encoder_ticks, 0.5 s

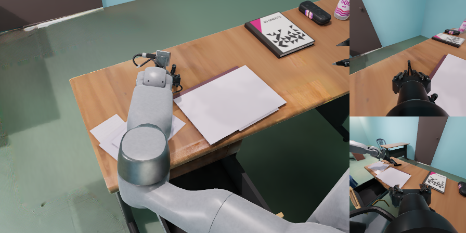R joints -132 51 110 122 49 -33 -51, 303 -456 195, 76 29 -58, 37 -93 3, 88. L joints -20 -80 75 -53 -84 19 12, 710 -152 19, 43 -64 -64, -83 -56 0, 22. Camera 104 418 846, 44 -43 -79, -69 -72 0
549,2634,3302,3435,2611,1671,1465,88,1823,1136,2902,1440,1088,2268,2185,22

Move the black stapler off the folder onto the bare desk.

549,2634,3302,3435,2611,1671,1465,88,1825,1138,2899,1433,1087,2269,2175,62
